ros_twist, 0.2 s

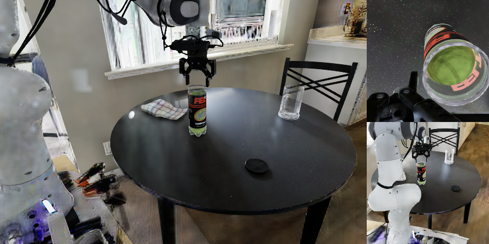R 608 14 224, -1 -1 -100, -37 93 -1, 81. Camera 10 -572 490, 59 67 -46, 74 -67 -4

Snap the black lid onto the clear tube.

twist: {linear: {x: -0.014, y: -0.154, z: 0.062}, angular: {x: -0.01, y: 0.02, z: -0.13}}
gripper: {position: 0.088}
